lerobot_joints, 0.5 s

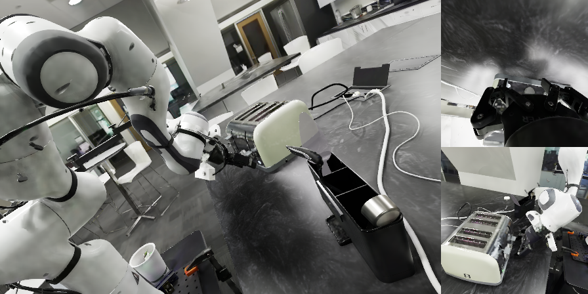R joints -44 37 70 -141 -115 139 99, 480 251 35, 57 4 -82, -24 96 -12, 87. Camera 311 -536 407, 13 94 -30, 84 -27 -47
{"j1.pos": -43.7, "j2.pos": 37.0, "j3.pos": 69.5, "j4.pos": -141.3, "j5.pos": -114.9, "j6.pos": 139.4, "j7.pos": 98.5, "grip.pos": 100}

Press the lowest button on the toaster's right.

{"j1.pos": -42.1, "j2.pos": 39.5, "j3.pos": 67.6, "j4.pos": -138.5, "j5.pos": -115.2, "j6.pos": 139.3, "j7.pos": 97.7, "grip.pos": 100}
